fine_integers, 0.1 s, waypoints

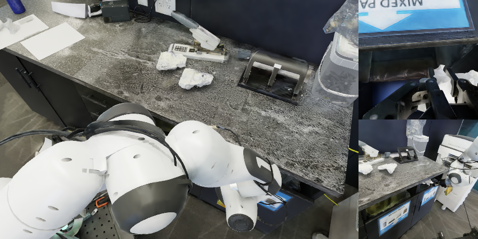R 697 10 -118, 61 52 -60, -59 80 10, 20. Camera 281 -221 758, 27 53 -81, 89 -46 0
69748,982,-11783,-6544,21539,4567,1963

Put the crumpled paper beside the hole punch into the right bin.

73955,1977,-13699,-6422,21300,4068,29
